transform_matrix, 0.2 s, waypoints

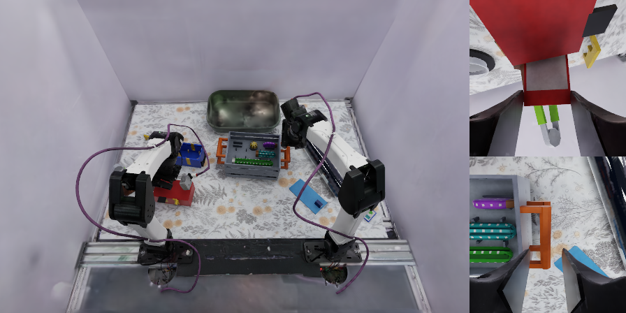R 372 -172 160, 47 -6 -88, -10 -99 1, 39. L 251 367 110, -13 37 -92, -96 18 21, 55. Camera -196 38 975, 54 1 -84, 0 -100 -1
right matrix: 0.874 -0.102 0.474 0.372 -0.085 -0.995 -0.057 -0.172 0.478 0.009 -0.879 0.160; gripper: 0.039
left matrix: -0.239 -0.962 -0.129 0.251 -0.913 0.178 0.367 0.367 -0.330 0.206 -0.921 0.110; gripper: 0.055

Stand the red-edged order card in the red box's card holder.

right matrix: 0.875 -0.102 0.473 0.372 -0.085 -0.995 -0.057 -0.172 0.477 0.010 -0.879 0.159
left matrix: -0.240 -0.962 -0.128 0.253 -0.913 0.179 0.367 0.365 -0.330 0.205 -0.921 0.102; gripper: 0.046
